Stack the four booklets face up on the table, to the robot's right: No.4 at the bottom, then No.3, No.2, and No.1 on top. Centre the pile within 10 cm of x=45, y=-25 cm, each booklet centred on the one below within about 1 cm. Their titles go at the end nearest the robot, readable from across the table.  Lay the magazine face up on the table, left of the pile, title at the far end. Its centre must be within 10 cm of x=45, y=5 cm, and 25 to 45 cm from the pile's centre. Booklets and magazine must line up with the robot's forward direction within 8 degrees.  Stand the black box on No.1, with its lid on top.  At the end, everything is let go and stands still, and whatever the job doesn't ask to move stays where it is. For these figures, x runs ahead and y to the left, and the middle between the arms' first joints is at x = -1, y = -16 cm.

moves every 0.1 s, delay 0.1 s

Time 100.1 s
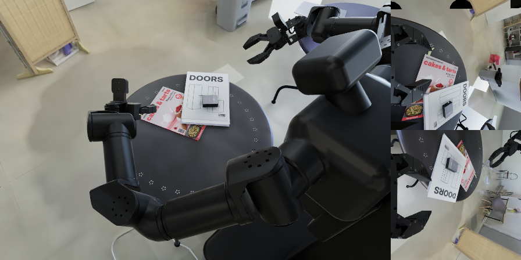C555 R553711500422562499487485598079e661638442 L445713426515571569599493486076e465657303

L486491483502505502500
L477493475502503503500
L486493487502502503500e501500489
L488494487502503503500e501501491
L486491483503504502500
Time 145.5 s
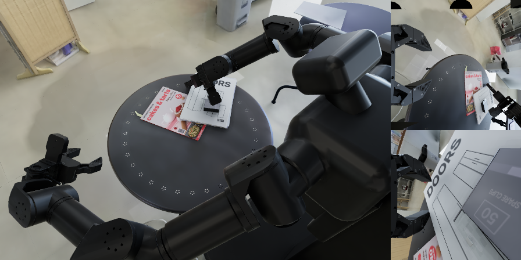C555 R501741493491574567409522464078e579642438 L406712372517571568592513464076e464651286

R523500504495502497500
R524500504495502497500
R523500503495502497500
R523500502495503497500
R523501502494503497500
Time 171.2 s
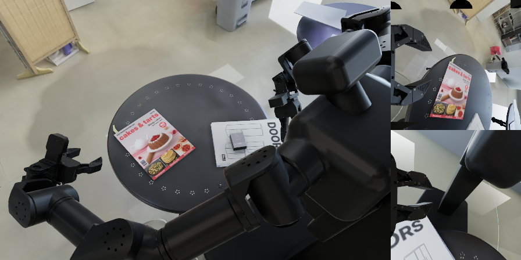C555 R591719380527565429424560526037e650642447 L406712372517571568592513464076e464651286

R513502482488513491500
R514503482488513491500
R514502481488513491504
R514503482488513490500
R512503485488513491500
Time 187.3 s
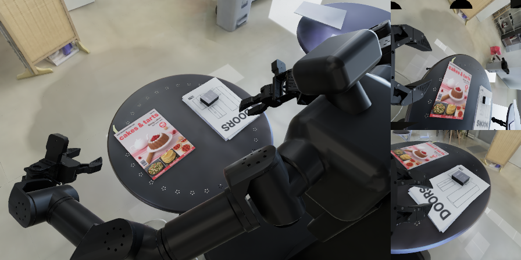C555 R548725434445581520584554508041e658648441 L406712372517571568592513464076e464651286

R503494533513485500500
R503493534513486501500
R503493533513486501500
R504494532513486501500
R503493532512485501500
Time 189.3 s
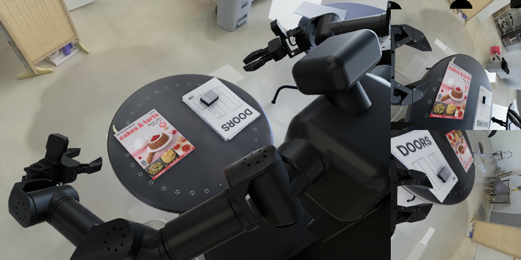C555 R552713490422563504507501600041e666631440 L406712372517571568592513464076e464651286

R501497520508491500500
R500497512504495500500
R500497509503497501500
R500497509504495501500
R501499509504495500500
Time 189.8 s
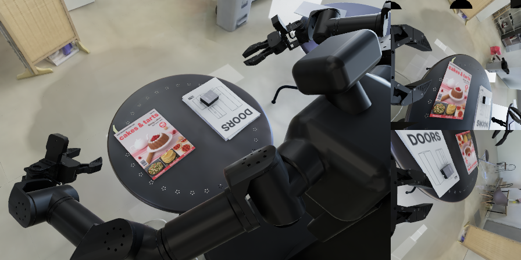C555 R553712495422562501496493600041e663633442 L406712372517571568592513464076e464651286

R501498509504496500500
R500497509503496501500
R500497509503496501500
R500498508503497500500
R500499505
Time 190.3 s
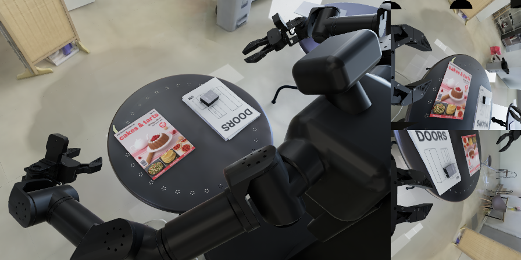C555 R553711499422562499488487598041e661635443 L406712372517571568592513464076e464651286

R500499502
hold
hold
hold
hold
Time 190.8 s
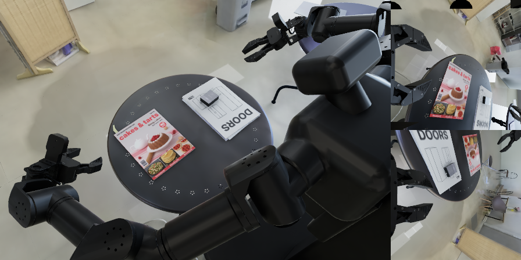C555 R553711500422562499488486598041e661635443 L406712372517571568592513464076e464651286

hold
hold
hold
hold
hold
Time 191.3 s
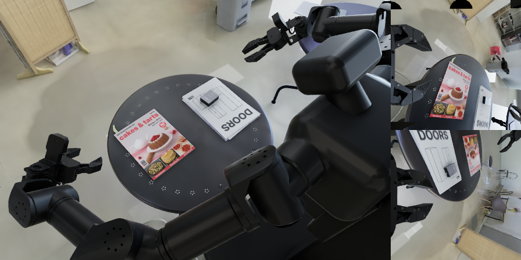C555 R553711500422562499487486598041e661635443 L406712372517571568592513464076e464651286

hold
hold
hold
hold
hold
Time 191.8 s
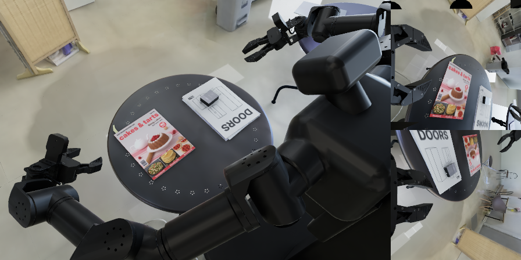C555 R553711500422562499487486598041e661635443 L406712372517571568592513464076e464651286

done
